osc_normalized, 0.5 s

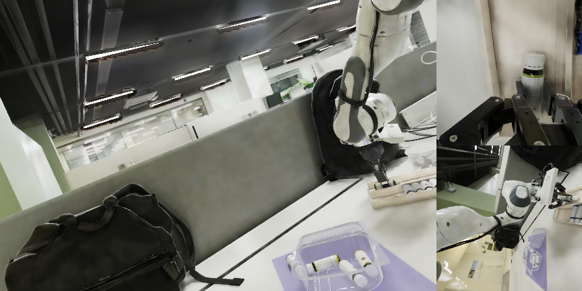R 647 -268 25, 3 -15 -99, -50 85 -14, 22. Camera 51 592 415, 88 -47 -6, -46 -81 -37

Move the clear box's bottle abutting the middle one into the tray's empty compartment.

[0.000, 0.000, 0.000, 0.000, 0.000, 0.000, 0.12]
